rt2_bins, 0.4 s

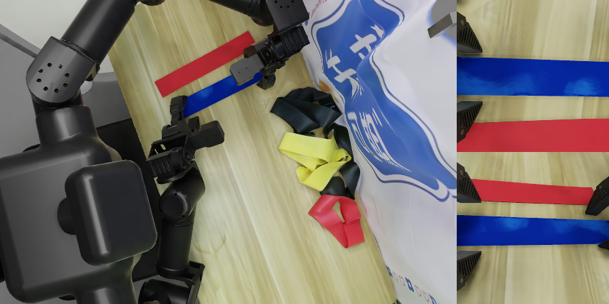R 205 191 28, 23 56 -80, 19 -83 -53, 61. L 407 245 14, -16 -2 -99, -22 97 1, 61. Camera 273 5 1314, 0 4 -100, 96 -26 -1

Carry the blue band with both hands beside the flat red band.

0 124 120 154 129 129 128 94 130 128 156 128 129 128 94
